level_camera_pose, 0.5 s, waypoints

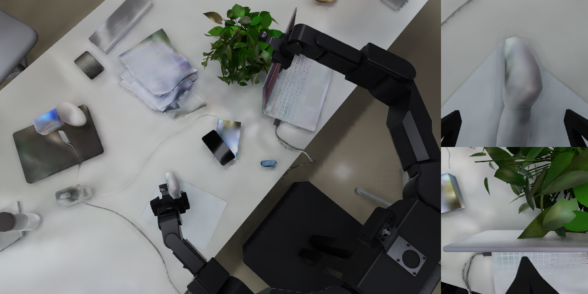R 193 935 560, -28 95 12, 37 -1 93, 0. L -195 1153 99, -15 80 58, 97 1 25, 89. Camera 1244, 0 97 25, 100 0 0
R548734390472595512537499593000 L451788275485580558597501525089

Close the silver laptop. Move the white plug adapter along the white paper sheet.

R535746392473596511536499593000 L451800284487581557597499523090
